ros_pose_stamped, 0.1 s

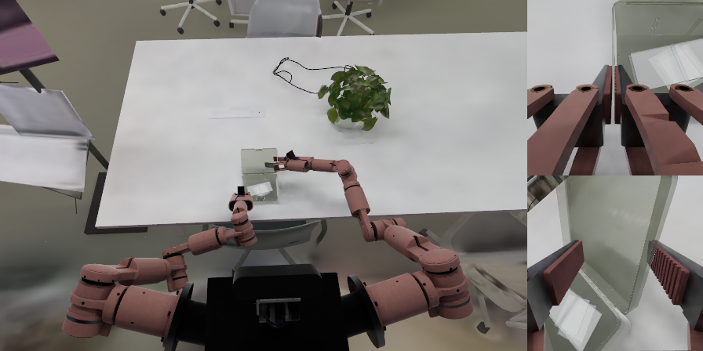R 609 -43 88, 40 78 -49, 68 -61 -41, 57. L 480 87 52, 65 0 -76, 1 -100 0, 2. Camera -112 32 1236, 49 -3 -87, -5 -100 1
right_pose: {position: {x: 0.6088, y: -0.0427, z: 0.0884}, orientation: {x: -0.822, y: -0.257, z: -0.358, w: 0.359}}
right_gripper: {position: 0.0570}
left_pose: {position: {x: 0.4803, y: 0.0866, z: 0.0515}, orientation: {x: -0.938, y: -0.003, z: -0.345, w: 0.001}}
left_gripper: {position: 0.0020}

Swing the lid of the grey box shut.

right_pose: {position: {x: 0.5992, y: -0.0469, z: 0.0968}, orientation: {x: -0.777, y: -0.364, z: -0.390, w: 0.333}}
right_gripper: {position: 0.0513}
left_pose: {position: {x: 0.4791, y: 0.0862, z: 0.0496}, orientation: {x: -0.940, y: 0.001, z: -0.342, w: 0.003}}
left_gripper: {position: 0.0000}
